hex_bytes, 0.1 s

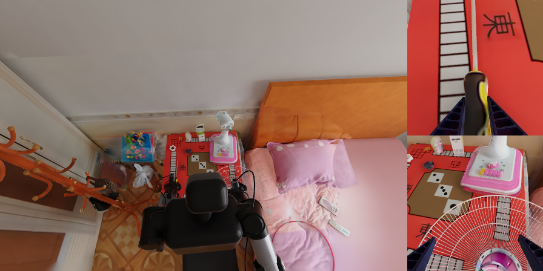R 166 1283 360, -22 57 79, 97 3 24, 103. L -257 1485 434, 2 71 71, 100 0 -2, 29. Camera 1511, -2 86 51, 100 2 0

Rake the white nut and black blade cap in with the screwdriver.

8008008008008008000008797F07DD8007F8805FFF
